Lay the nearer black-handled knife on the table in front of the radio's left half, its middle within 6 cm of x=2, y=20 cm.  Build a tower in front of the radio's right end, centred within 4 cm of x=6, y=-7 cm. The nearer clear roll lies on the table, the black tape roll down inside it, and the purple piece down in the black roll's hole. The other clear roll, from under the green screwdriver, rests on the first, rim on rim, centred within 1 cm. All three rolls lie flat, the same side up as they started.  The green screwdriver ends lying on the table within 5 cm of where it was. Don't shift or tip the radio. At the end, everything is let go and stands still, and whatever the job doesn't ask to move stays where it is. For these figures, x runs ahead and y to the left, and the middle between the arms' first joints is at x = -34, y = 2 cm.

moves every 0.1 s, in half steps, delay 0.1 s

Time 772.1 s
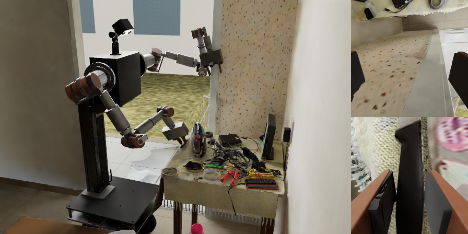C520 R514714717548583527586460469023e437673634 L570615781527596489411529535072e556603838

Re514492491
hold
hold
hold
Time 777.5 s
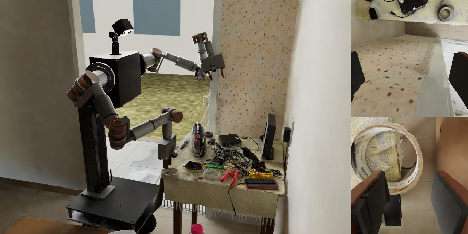C520 R489700614500600500464500407035e436638559 L573624772529595485407531518072e555614831

L507574438481468505500e477590449
L501580440479464506500e466598449
L496586444478458508500e455604449
L491590448476456511500e442606449
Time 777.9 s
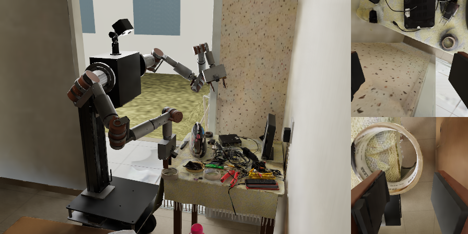C520 R489700614500600500464500407035e436638559 L575639759531593479405529487072e548634820

L485594454477454513500e431606453
L480598463478450515500e422604457
L477598472478448515500e412600460
L471596485480448514500e403592464
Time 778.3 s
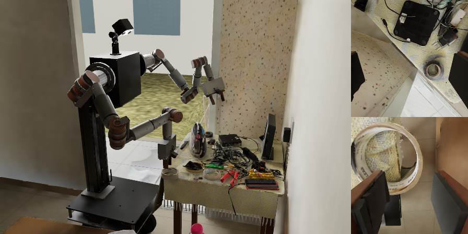C520 R489700614500600500464500407035e436638559 L573659750532591474416515448072e533656810

L466594496484448515500e400582467
L463590503487448516500e399570470
L460584513489448515500e398560474
L458578520490450514500e401550480
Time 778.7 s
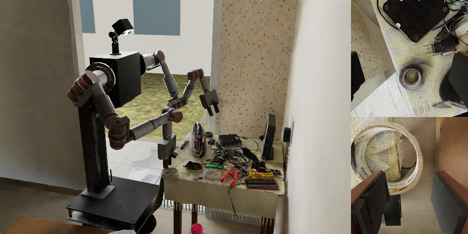C520 R489700614500600500464500407035e436638559 L566679750533591477444499417072e512673803

L458572524494454513500e408540483
L460562526497460510500e416532487
L464552524497466510500e427524489
L468540523498472507500e441516490
